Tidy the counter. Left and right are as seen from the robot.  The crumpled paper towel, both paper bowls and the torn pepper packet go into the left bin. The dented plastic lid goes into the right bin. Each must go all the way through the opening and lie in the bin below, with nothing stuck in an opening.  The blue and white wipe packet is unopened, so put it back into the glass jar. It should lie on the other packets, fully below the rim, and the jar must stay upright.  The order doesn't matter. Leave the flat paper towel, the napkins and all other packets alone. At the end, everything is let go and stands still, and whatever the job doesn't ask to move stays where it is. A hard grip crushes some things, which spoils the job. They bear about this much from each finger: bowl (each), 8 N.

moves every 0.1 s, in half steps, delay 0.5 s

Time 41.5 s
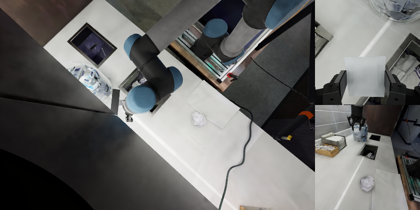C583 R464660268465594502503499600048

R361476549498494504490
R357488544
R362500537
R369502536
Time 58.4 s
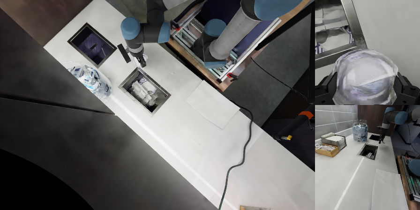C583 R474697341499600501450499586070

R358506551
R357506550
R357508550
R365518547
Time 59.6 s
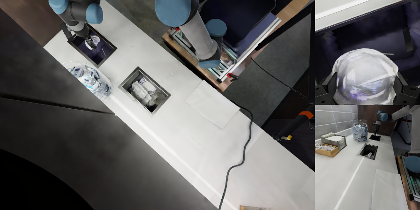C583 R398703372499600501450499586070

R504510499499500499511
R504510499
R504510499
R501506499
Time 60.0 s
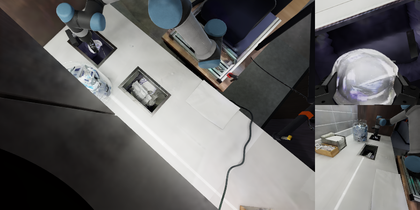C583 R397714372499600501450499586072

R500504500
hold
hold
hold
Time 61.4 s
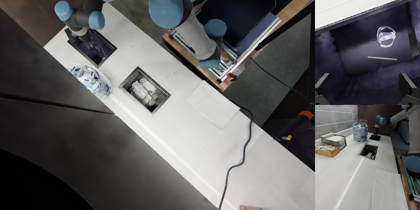C583 R398709372500600500450500586085

R500476500
R500486500
R497488500
R497488500
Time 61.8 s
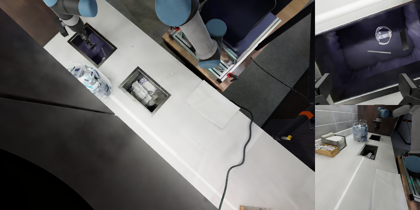C583 R397692372501600500450500586085

R499488501
R500492500
R500496500
hold
hold
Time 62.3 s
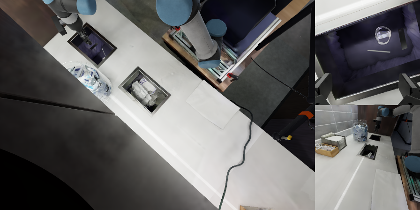C583 R397689372500600500450500586085

hold
hold
hold
hold
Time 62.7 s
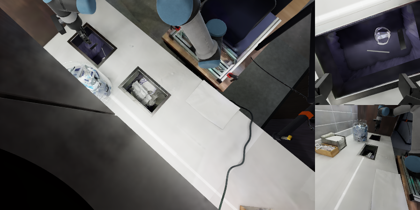C583 R397688372500600500450500586085

hold
hold
hold
hold
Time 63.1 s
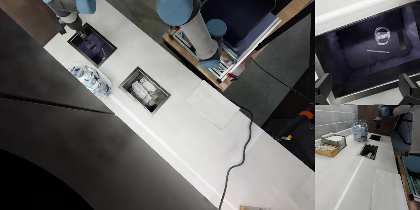C583 R397688372500600500450500586085

hold
hold
hold
hold
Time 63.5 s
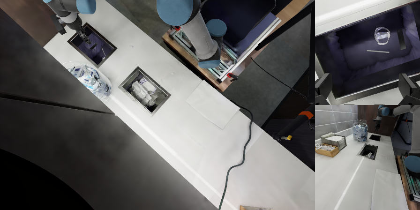C583 R397688372500600500450500586085

done
